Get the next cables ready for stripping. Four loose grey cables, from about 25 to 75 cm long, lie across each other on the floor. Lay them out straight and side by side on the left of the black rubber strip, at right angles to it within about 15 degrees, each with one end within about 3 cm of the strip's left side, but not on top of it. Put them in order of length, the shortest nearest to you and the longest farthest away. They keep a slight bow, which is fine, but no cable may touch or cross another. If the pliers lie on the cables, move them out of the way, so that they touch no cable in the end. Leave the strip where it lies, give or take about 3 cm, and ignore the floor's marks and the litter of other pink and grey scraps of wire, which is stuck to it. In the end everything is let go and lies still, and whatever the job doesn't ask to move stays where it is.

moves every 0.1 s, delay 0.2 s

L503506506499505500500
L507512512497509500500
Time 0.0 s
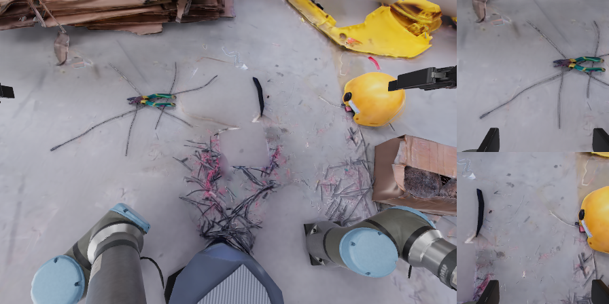C571 R608591324497590544600500507087 L387591308499589546600497508088

L514526524494519501500
L519534532492525501500
L523543541491533503500
L525545545490536503500
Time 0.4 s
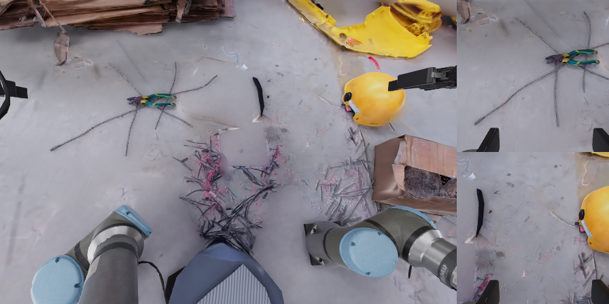C571 R608591324497590544600500507087 L390597313505591542600498493088

L526548547490538505500
L526547547490537506500
L526548546491537507500
L526548547492537508500
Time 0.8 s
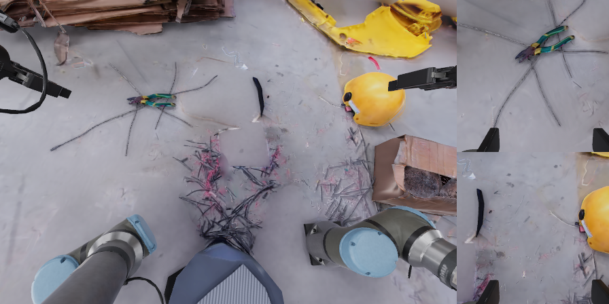C571 R608591324497590544600500507087 L399613329516595525587498451088

L525549547493537509500
L525549547494537510500
L525548547495537510500
L525548547497537511500
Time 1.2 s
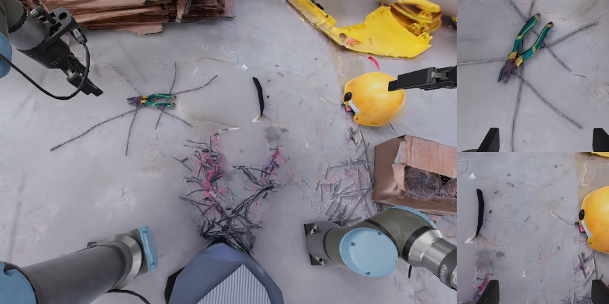C571 R608591324497590544600500507087 L408631346514599508556499417088

L522552542498532510500
L519555537499528509500
L514562528499516504500
L512566522500507502500
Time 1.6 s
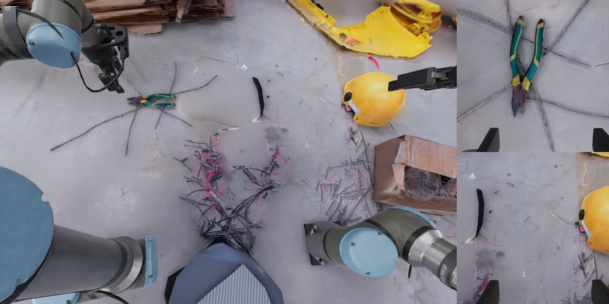C571 R608591324497590544600500507087 L416649361503600500516500401088

L507558512
L506545508
L502529503
L502524502
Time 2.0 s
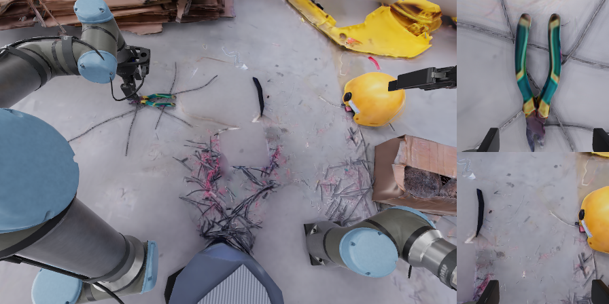C571 R608591324497590544600500507087 L420670369500600500506500400088

L501513500
L501507500
hold
hold
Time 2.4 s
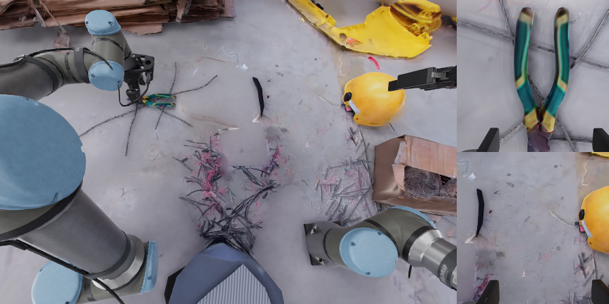C571 R608591324497590544600500507087 L420677369500600500506500400088

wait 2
L500501501
L500502501
L500502502
L500502502
L500502502
L500502502
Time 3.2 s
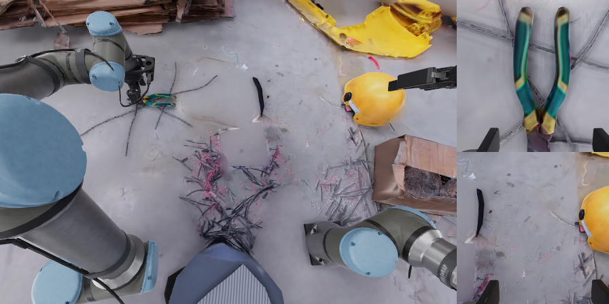C571 R608591324497590544600500507087 L421678369500600500506500400088

L500502502
L499502502
L499502501
L499502501
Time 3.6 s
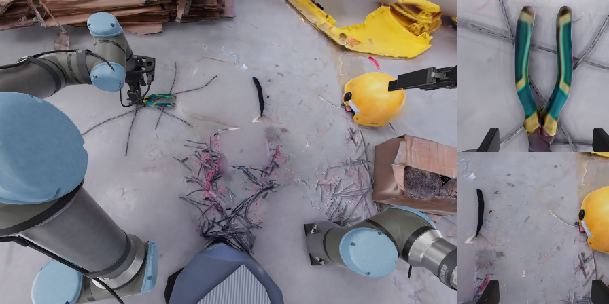C571 R608591324497590544600500507087 L421679370500600500506500400088

L500502500
L500503500
L500502500
L500503500
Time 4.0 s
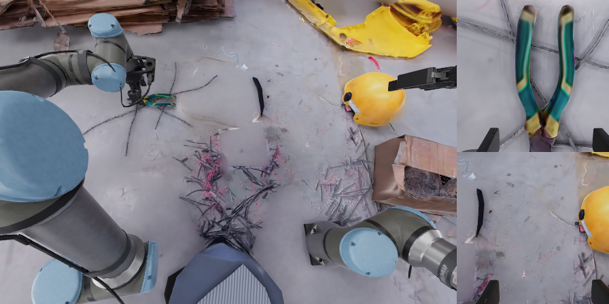C571 R608591324497590544600500507087 L421680370500600500506500400088

L500503500
L500503500
L500503500
L500503500
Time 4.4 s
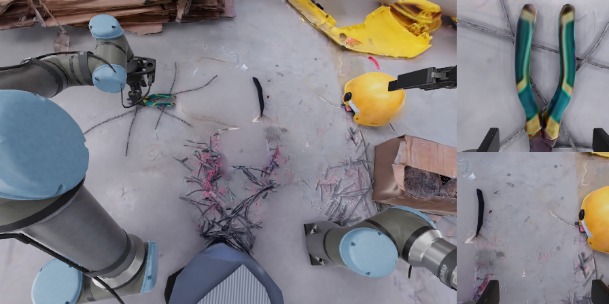C571 R608591324497590544600500507087 L421681370500600500506500400088

L500503500
L500503500
L500503500
L500503500
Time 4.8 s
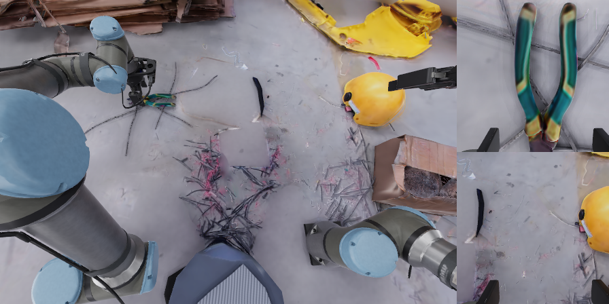C571 R608591324497590544600500507087 L421682370500600500506500400088

L500503500
L500503500
L500503499
L500503500
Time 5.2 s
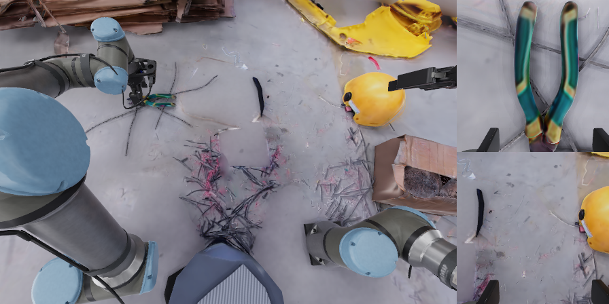C571 R608591324497590544600500507087 L421683370500600500506500400088

L500503500
L500503500
L500502500
L500503500
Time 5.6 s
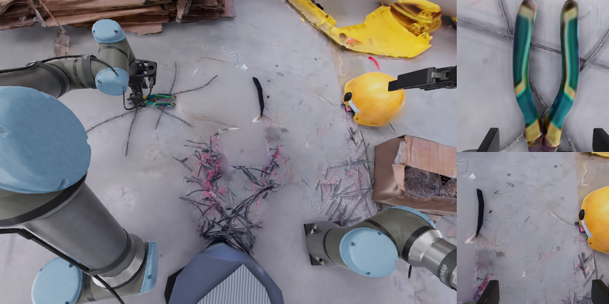C571 R608591324497590544600500507087 L421684370500600500506500400088

L500503500
L500503500
L500503500
L500503500
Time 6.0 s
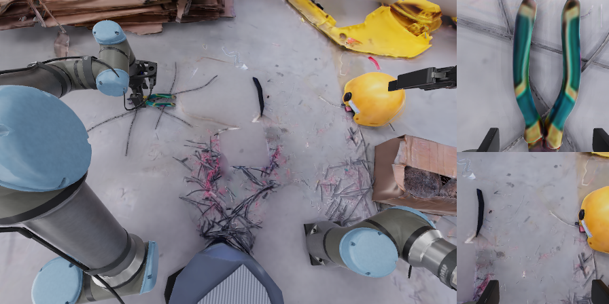C571 R608591324497590544600500507087 L421685370500600500506500400088

L500503500
L500503500
L500503500
L500503500
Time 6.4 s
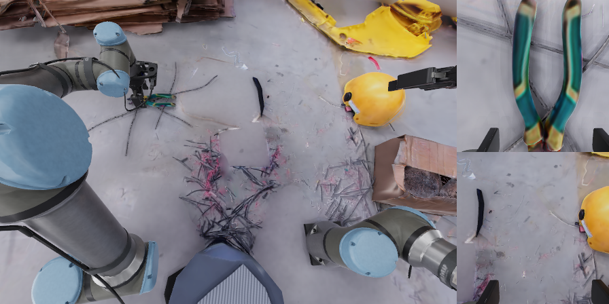C571 R608591324497590544600500507087 L421686370500600500506500400088

L500502500
L500502500
L500503499
L500503499
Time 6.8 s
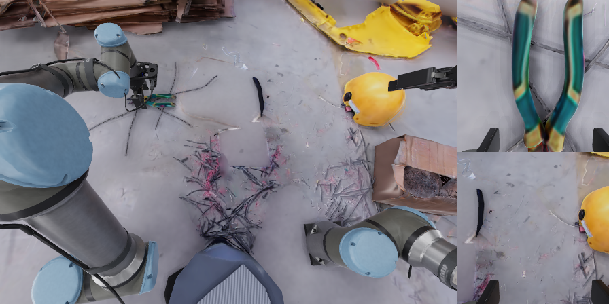C571 R608591324497590544600500507087 L421687370500600500506500400088

L500503500
L500503500
L500502500
L500502500
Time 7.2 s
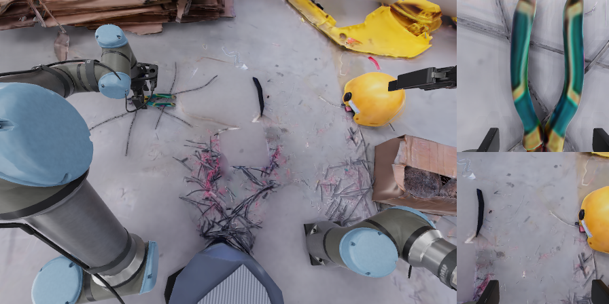C571 R608591324497590544600500507087 L421688370500600500506500400088

L500502500
L500502500
L500502500
L500502500
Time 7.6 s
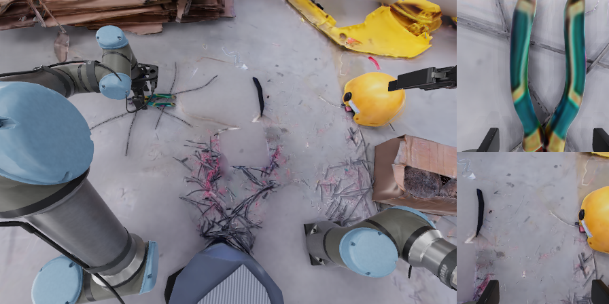C571 R608591324497590544600500507087 L421689370500600500506500400088

L500502500
L500502500
L500502500
L500502500
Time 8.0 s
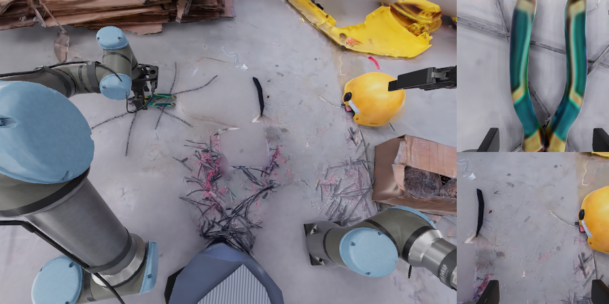C571 R608591324497590544600500507087 L421689370500600500506500400088

L500502500
hold
L500502500
hold
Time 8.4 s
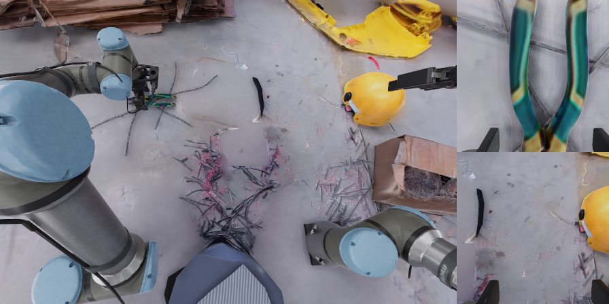C571 R608591324497590544600500507087 L421690370500600500506500400088

L500502500
hold
L500502500
hold
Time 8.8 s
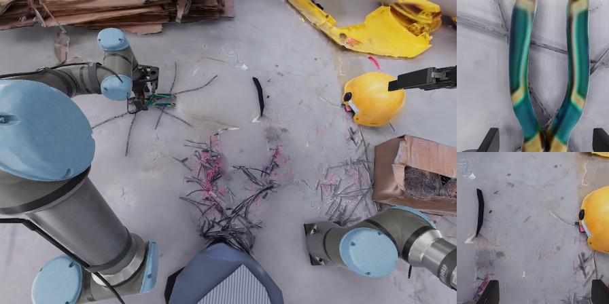C571 R608591324497590544600500507087 L421691370500600500506500400088

L500502500
hold
L500502500
L500502500
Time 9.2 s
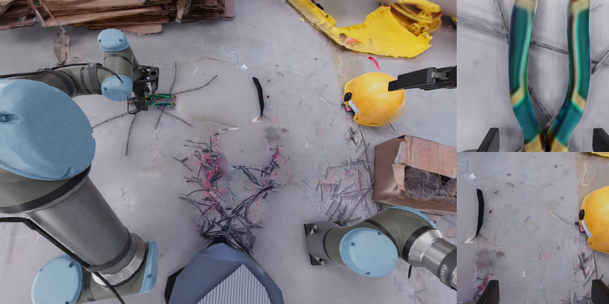C571 R608591324497590544600500507087 L421691370500600500506500400088

L500502500
L500502500
hold
L500502500
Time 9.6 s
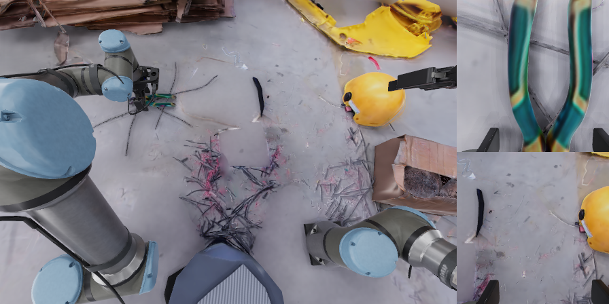C571 R608591324497590544600500507087 L421692370500600500506500400088

hold
L500502500
L500501500
L500502499
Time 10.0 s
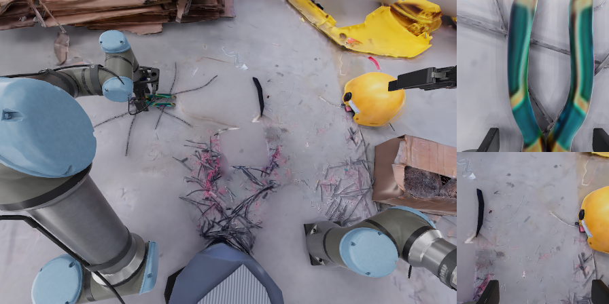C571 R608591324497590544600500507087 L421692370500600500506500400088

L500502499
hold
L500501500
L500501500
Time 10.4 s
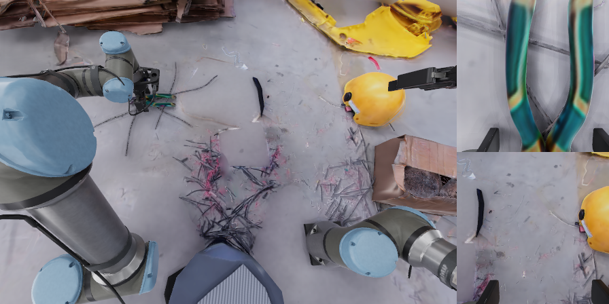C571 R608591324497590544600500507087 L421693370500600500506500400088

L500502500
L500502500
L500502500
L500502500
L500500500
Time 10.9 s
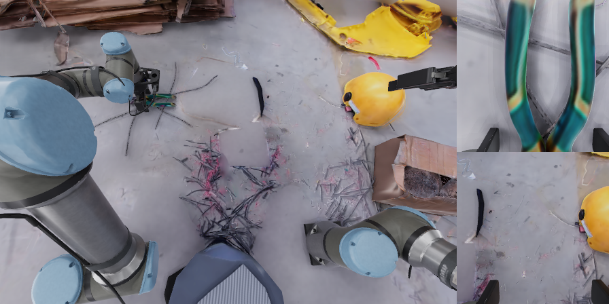C571 R608591324497590544600500507087 L421694370500600500506500400088

hold
L500499499
L500498499
L500497499
L500497500
L500497501
L500498501
L500498501
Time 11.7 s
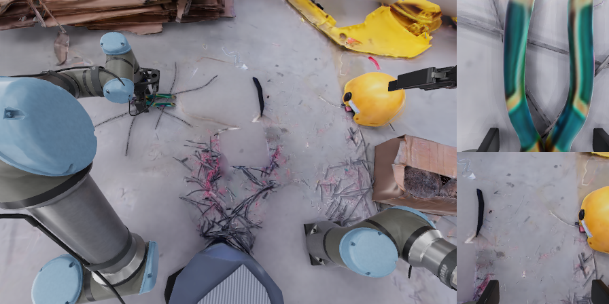C571 R608591324497590544600500507087 L421694370500600500506500400088

L500494501501500500491
L499491502501500500491
L499489501500500500474
L499490500500500500482
L499491501500500500465
L499494501501500500479
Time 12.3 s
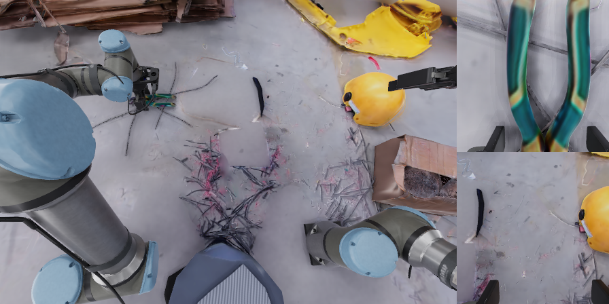C571 R608591324497590544600500507087 L421691370500600500506500400072

L500497500500500500465
L500496500500500500479
L500496500500500500460
L500496501500500500462
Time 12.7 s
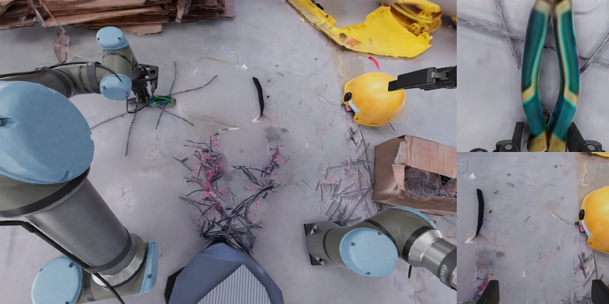C571 R608591324497590544600500507087 L421689370500600500506500400041

L500496501500500500462
L500497501500500500462
L500497501
L499497501
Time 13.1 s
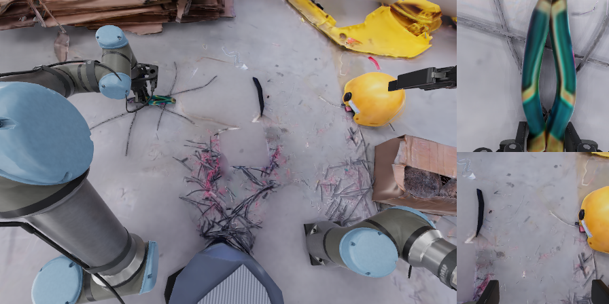C571 R608591324497590544600500507087 L421688370500600500506500400038

L499490501
L500483501
L500468501
L500458501
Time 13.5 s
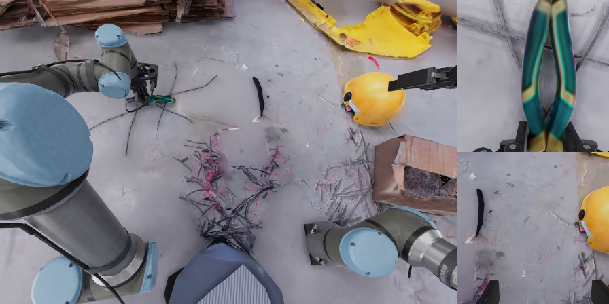C571 R608591324497590544600500507087 L421687370500600500506500400038

L499451501
L499453501
L499463501
L500473501
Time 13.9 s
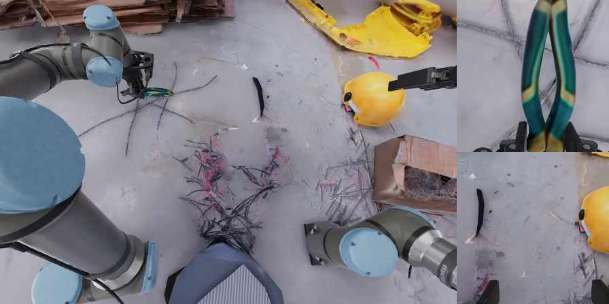C571 R608591324497590544600500507087 L421673370500600500506500400038

L500487501
L500493501
L500498501
hold
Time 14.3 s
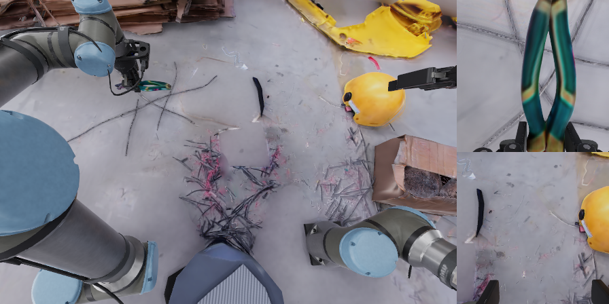C571 R608591324497590544600500507087 L421665370500600500506500400038

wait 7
L490500498
L480500496
L458501491500501500490
L445501489500502500490
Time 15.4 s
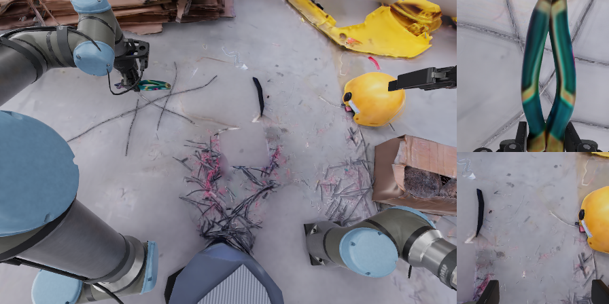C571 R608591324497590544600500507087 L419664370500600500506500400038

L429501486
L425501486500502499490
L421501484500503499490
L421501484500503500490
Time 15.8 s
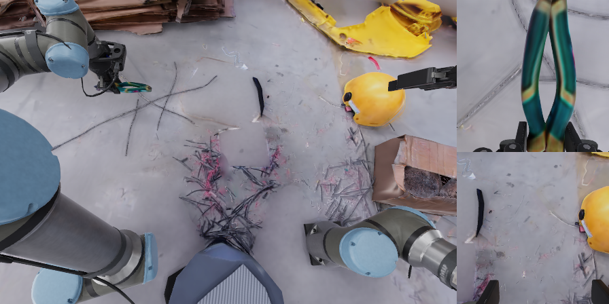C571 R608591324497590544600500507087 L399664366500600500504500400038

L421501484500503500490
L421502484
L421502484500503500490
L421503484
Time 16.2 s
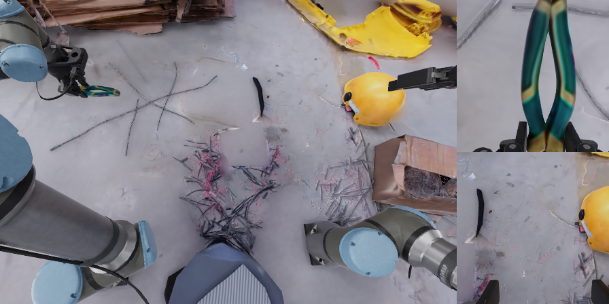C571 R608591324497590544600500507087 L370664361500600500500500400038

L421502485500503500490
L421502485
L424503485500503499490
L426504485
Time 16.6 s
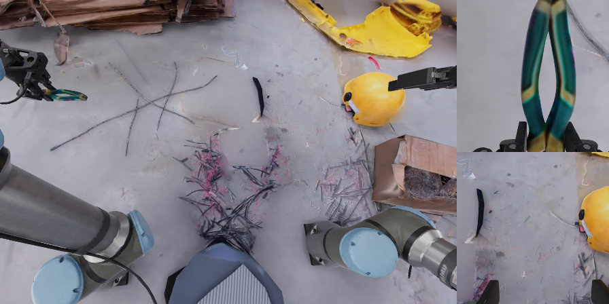C571 R608591324497590544600500507087 L342664355499600501497501400038

L440511488499502499490
L453517490499501500490
L469534492
L473545493
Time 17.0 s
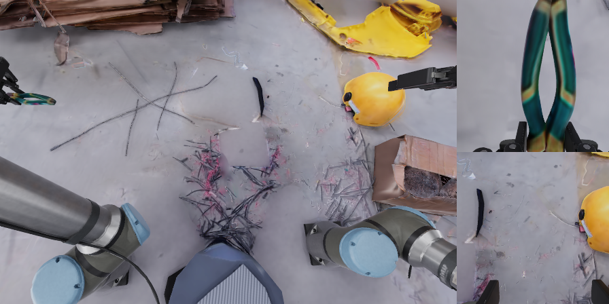C571 R608591324497590544600500507087 L318665351500600500495500400038

L483547495
L488541496
L495529497
L497524497
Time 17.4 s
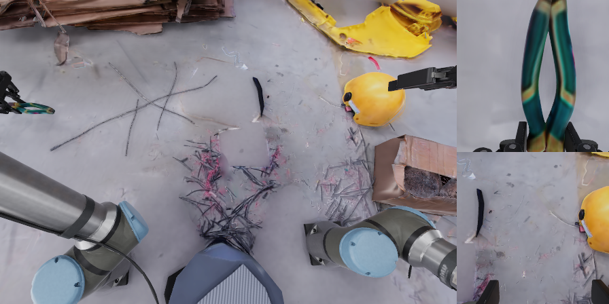C571 R608591324497590544600500507087 L309678349500600500494500400038

L500513498
L500508498
L501503499
L501503499
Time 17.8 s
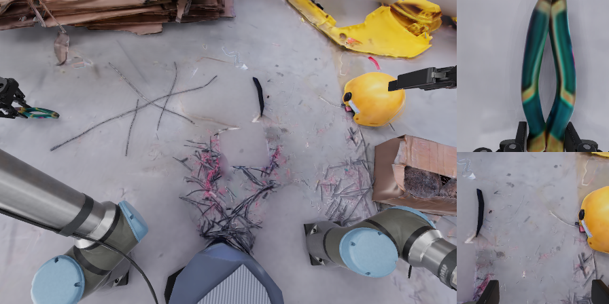C571 R608591324497590544600500507087 L308685348500600500494500400038

L500502499
hold
hold
hold
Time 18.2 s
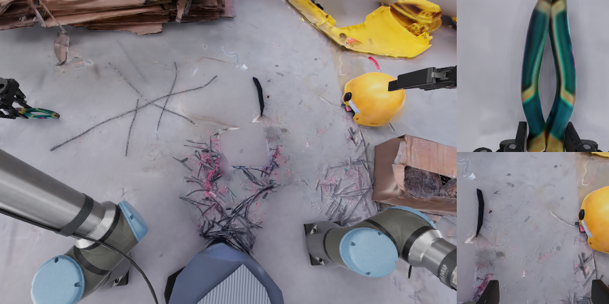C571 R608591324497590544600500507087 L308685348500600500494500400038

hold
L500501500
L501502500
L501503500
L501503500
L500503501
L500503501
L500502501
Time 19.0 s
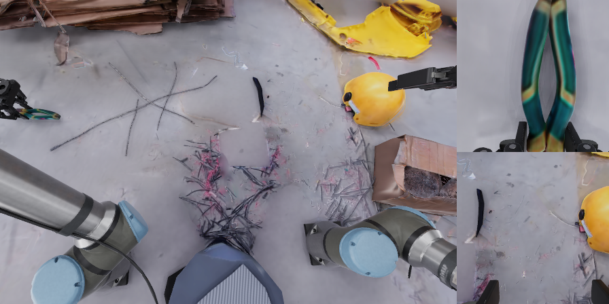C571 R608591324497590544600500507087 L308686348500600500494500400038

L500501501
L501502500
L501503500
L501503500
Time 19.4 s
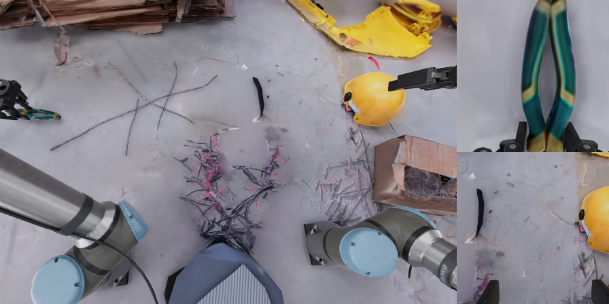C571 R608591324497590544600500507087 L308687348500600500494500400038

L500502501
L500502501
L500503501
L500503501
